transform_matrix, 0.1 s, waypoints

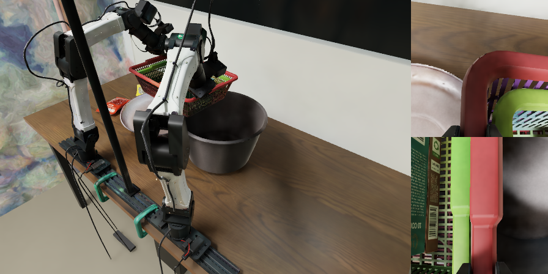R 273 -104 338, 52 23 -82, -6 -95 -31, 13. L 449 214 332, 67 -24 -70, -4 -96 29, 13. Camera -283 -571 759, 60 48 -64, 63 -77 1
right matrix: 0.853 -0.064 0.518 0.273 -0.212 -0.949 0.233 -0.104 0.477 -0.309 -0.823 0.338; gripper: 0.013
left matrix: 0.743 -0.041 0.668 0.449 0.163 -0.957 -0.241 0.214 0.649 0.288 -0.705 0.332; gripper: 0.013

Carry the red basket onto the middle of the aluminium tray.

right matrix: 0.840 -0.074 0.537 0.273 -0.224 -0.950 0.219 -0.061 0.494 -0.304 -0.815 0.345; gripper: 0.000
left matrix: 0.724 -0.056 0.688 0.451 0.172 -0.951 -0.258 0.253 0.668 0.305 -0.679 0.341; gripper: 0.000
